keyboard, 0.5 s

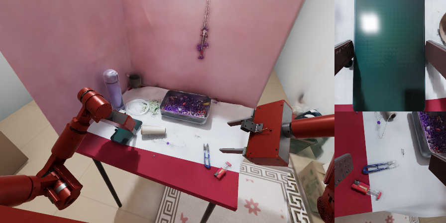R 201 404 338, -49 72 49, 41 -30 86, 94. L -189 553 506, 16 91 39, 92 0 -39, 85. Base. Head 8 41. Camera 575, 0 66 75, 100 0 0

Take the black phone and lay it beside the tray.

R> a96 f25 w18 k3 L> d39 r87 s22 e15 j3 x41 B 0 0 0.2
